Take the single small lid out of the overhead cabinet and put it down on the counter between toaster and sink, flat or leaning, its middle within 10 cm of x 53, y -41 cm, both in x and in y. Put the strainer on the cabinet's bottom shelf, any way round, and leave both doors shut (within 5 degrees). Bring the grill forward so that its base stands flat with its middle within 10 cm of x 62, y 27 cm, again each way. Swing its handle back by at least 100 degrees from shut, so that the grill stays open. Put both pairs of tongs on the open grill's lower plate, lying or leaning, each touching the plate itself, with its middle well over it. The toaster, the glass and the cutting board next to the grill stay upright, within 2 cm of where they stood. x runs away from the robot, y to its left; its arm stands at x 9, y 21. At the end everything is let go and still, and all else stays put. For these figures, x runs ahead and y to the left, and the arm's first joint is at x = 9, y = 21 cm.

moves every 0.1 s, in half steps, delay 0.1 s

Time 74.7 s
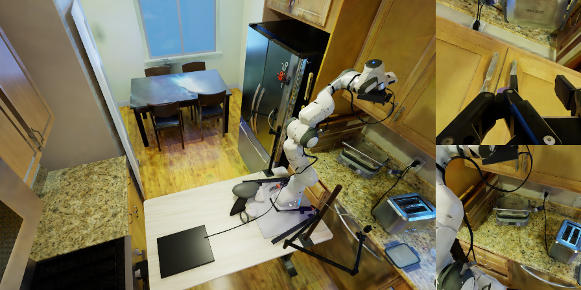C543 R750684545557579522441521578043e620699492

R496502501
hold
R505498502
R508498504
R505498502
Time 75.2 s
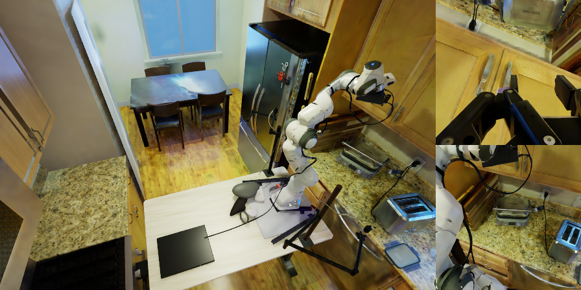C543 R749685545557579523440521577043e619699491

R505498502
R503498501
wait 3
R506504504498498501500e507498502
R516520509496492499500e511496500
R533546520489482500500e518494496
R549578531485472499500e525492493
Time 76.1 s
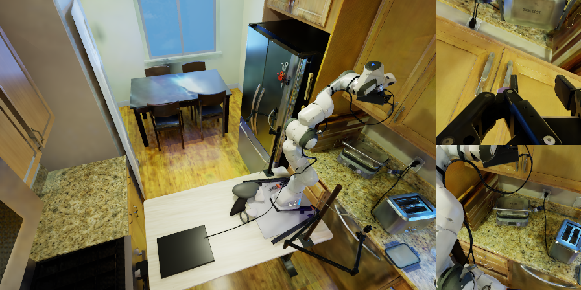C543 R751686546557579523437523574043e620699491

R563610541478460499500e535490490
R569640550473450497500e541490490
R568666559469442496500e545490488
R559686566464436494500e547490490
R546702569461430493500e550490491
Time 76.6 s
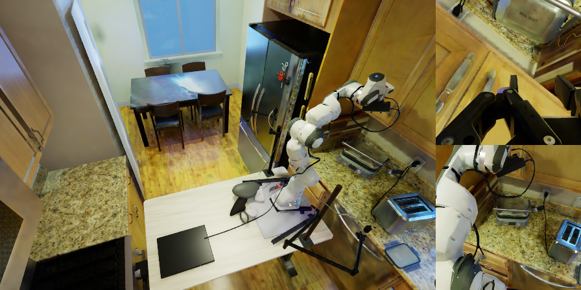C543 R763713557550582527418534546043e627697490

R529714568461426491500e550492493
R511720566460424489500e549494495
R494718560459424487500e546494498
R476712553461424486500e544496504
R465698544463426486500e540496505
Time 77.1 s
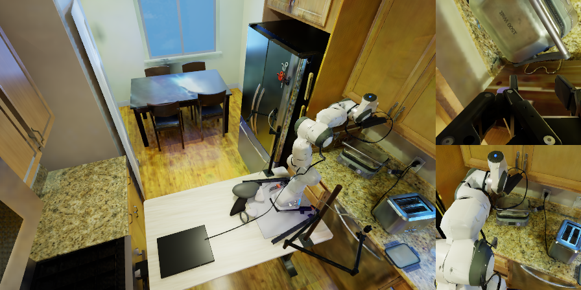C543 R766756571540587529410544493043e637696491

R455678535467430486500e536498506
R452654526472436487500e530498506
R455626518477446489500e525500506
R462594512481458490500e518500504
R475558507487470492500e511500502
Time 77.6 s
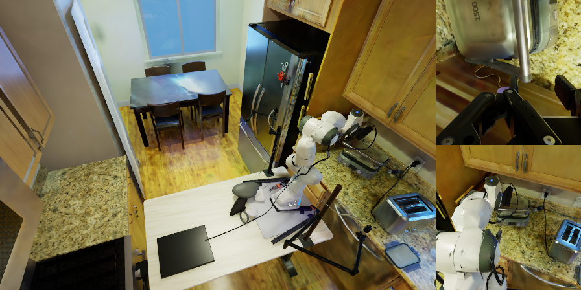C543 R757787577534589529424544453043e643695493

R486526503492482494500e504500499
R496504499494490496500
R502494499497494497500
R502494499
R502494499
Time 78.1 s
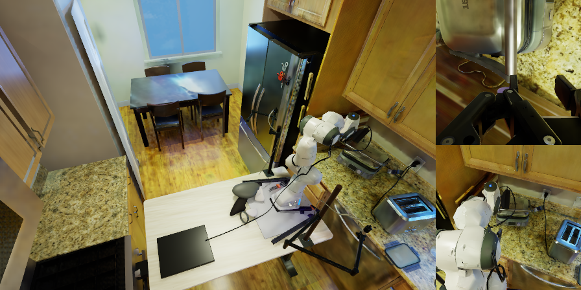C543 R755791577533590528428544446043e645695493

R503494501
R501494502
R501494502
R500494500
R502494499
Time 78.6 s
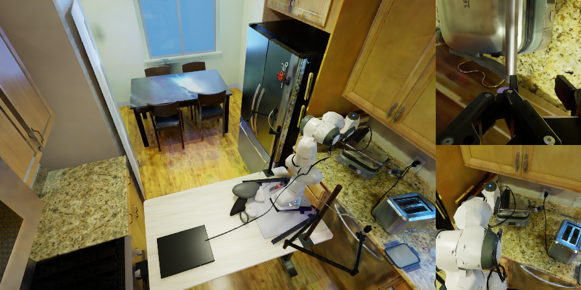C543 R755791577534590528429544445043e645695493

R502494499
R500496500
hold
hold
hold
